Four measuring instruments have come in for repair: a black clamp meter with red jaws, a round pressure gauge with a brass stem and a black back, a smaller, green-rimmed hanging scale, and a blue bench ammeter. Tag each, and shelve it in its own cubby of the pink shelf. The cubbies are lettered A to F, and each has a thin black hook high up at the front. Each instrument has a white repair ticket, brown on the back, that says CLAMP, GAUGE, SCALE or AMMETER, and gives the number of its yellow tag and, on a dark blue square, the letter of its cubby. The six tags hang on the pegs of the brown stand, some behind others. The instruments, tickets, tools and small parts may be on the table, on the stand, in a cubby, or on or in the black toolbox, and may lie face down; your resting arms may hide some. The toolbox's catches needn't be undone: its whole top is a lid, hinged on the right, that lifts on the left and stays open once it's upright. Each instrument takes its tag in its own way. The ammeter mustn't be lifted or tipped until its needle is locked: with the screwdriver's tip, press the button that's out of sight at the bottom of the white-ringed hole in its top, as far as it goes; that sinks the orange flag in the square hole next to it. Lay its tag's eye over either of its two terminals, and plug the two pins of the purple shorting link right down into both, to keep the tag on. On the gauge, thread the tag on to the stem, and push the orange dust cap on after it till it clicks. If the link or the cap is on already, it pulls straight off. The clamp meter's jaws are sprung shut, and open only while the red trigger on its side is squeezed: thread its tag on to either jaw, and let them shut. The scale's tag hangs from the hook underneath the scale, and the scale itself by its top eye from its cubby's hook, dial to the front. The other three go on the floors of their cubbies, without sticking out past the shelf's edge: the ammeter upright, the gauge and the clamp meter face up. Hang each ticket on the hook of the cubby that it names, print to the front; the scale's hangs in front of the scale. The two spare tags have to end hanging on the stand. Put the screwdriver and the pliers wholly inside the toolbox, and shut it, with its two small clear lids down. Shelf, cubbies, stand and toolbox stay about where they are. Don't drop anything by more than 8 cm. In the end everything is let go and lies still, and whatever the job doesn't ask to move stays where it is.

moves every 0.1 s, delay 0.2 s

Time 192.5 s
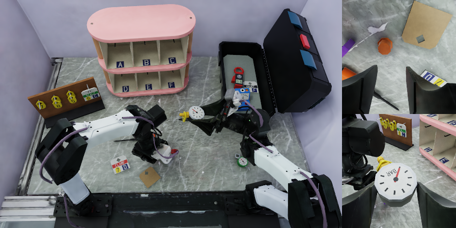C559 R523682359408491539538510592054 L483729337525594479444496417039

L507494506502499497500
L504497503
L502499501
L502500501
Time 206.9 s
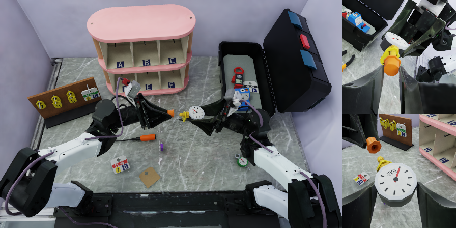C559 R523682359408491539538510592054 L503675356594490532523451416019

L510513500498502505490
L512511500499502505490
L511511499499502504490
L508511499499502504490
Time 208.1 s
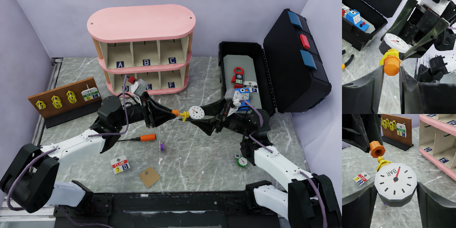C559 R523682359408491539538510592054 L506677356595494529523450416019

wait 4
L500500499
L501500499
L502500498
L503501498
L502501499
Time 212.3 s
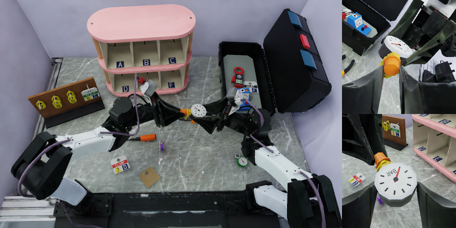C559 R525682362410492544543511590054 L514679359594493533525451416019

R495499493500496500490 L500501499500500500515
R494499493500496500490 L500500498500500500514
R497499496
hold
hold
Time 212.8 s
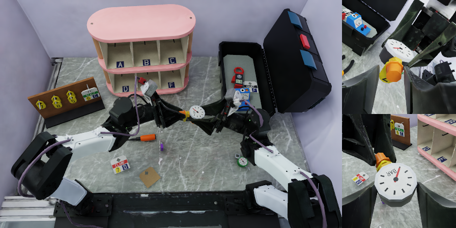C559 R523682360409492540539510591054 L514679359594492532525451416033

hold
L491501496499502501500
L484501492499503501500
L480501488499505501500
L483499490499504501500
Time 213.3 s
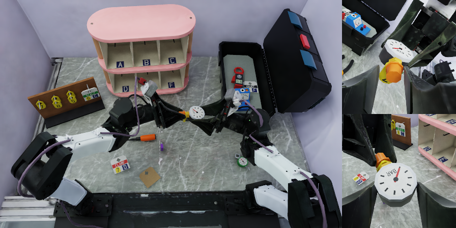C559 R523682359409492540539511592054 L513680358594493532524451416033

L486497492499503501500
L488499494499503501500
L487500496
L487500498498501501500
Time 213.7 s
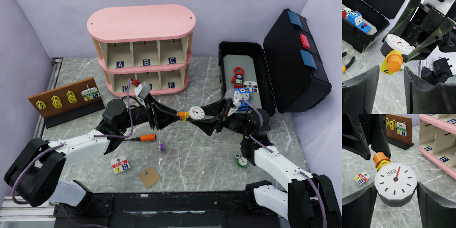C559 R523682359408492539538511592054 L508679357595492532524452416033

L489500497
L489499495498501500500
L490499496
L492500497
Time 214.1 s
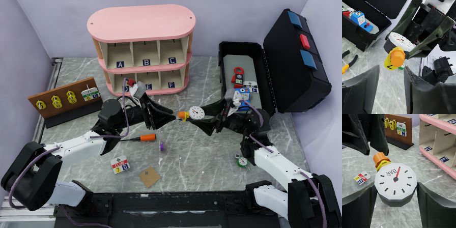C559 R523682359408492539538511592054 L505679357594492533526452416033

L495499497
L497500496
L498500496
L498500496
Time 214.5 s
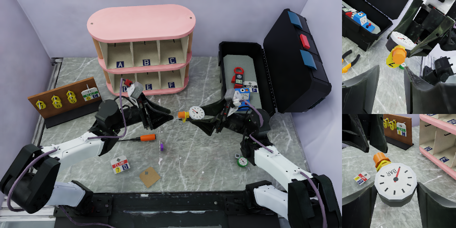C559 R523682359408492539538511592054 L504679357594492534526452416033

L498499496
L498499497
L499499497
hold
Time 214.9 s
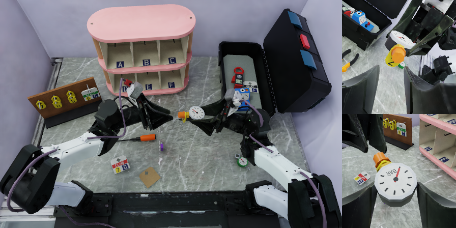C559 R523682359408492539538511592054 L503678357594492532525452416033

hold
hold
hold
hold
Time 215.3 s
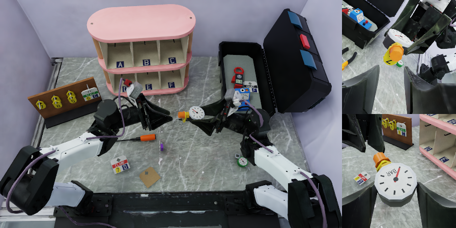C559 R523682359408492539538511592054 L503679356595493532524450417033

hold
R500500513505509499490 L484509504501490505508
R500501526510518499490 L469518506501482510508
R496513539508528499490 L445524503500474514506
R492527546505533498490 L429527502501468516500
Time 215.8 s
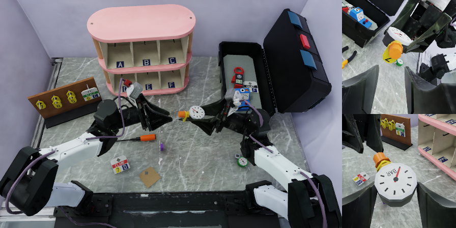C559 R523681361410491544543509590054 L500680355594495535528450418040

R492542551500539498490 L421532502499467518500
R496549554498543497490 L419539501496467519500
R500547554500546497490 L419544505493467520500
R503541555502547497490 L418550506490467520500
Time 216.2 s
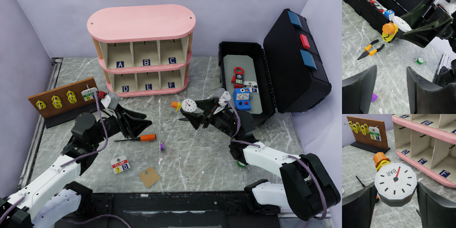C559 R516691373425493566565507575054 L478680353579500561556459428040

R503535556504548497490 L417545510492466519500
R503529557505548497490 L416538512495466518500
R501528552506543498490 L413530516497464518500
R500530547504538498490 L410523518500463518500
